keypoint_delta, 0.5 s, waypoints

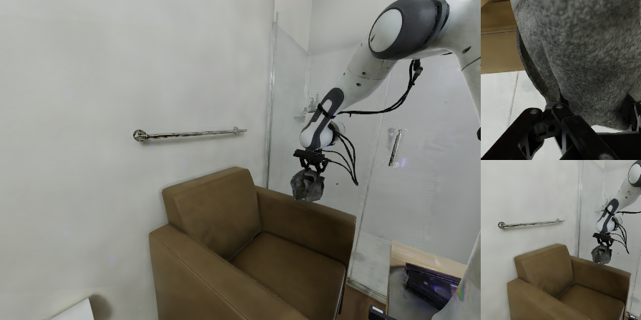R 395 260 878, 19 93 30, -73 -7 68, 50. Camera 399, 0 21 98, 100 -2 0

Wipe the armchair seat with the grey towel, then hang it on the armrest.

R468520641478497522530503474
